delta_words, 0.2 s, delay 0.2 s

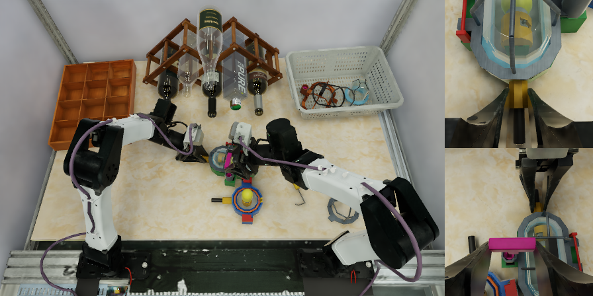R -12 824 414, -90 38 23, 24 -1 97, 46. L -94 933 485, 88 45 -17, -20 2 -98, 20. Camera 957, -3 87 48, 100 4 0

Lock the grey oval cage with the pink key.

R down 6 near 4 tipaway 0 close 46 L left 1 down 2 ccw 1 tipleft 1 close 20
